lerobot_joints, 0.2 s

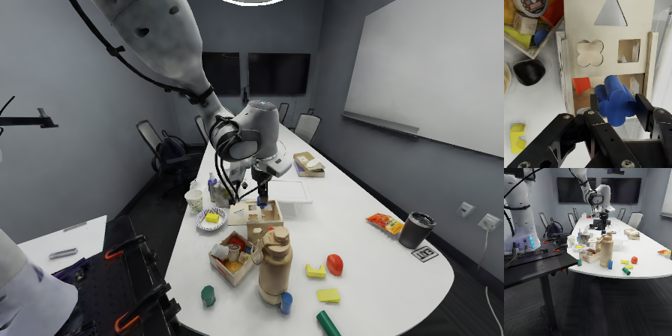R joints -27 24 16 -126 8 158 22, 582 -90 224, 16 13 -98, 67 71 21, 43. Camera 221 -412 597, 62 64 -45, 72 -70 -1
{"j1.pos": -26.9, "j2.pos": 24.3, "j3.pos": 16.0, "j4.pos": -126.4, "j5.pos": 8.0, "j6.pos": 158.1, "j7.pos": 22.2, "grip.pos": 49}

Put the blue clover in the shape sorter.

{"j1.pos": -26.5, "j2.pos": 28.6, "j3.pos": 15.3, "j4.pos": -120.6, "j5.pos": 6.3, "j6.pos": 155.0, "j7.pos": 20.8, "grip.pos": 4}
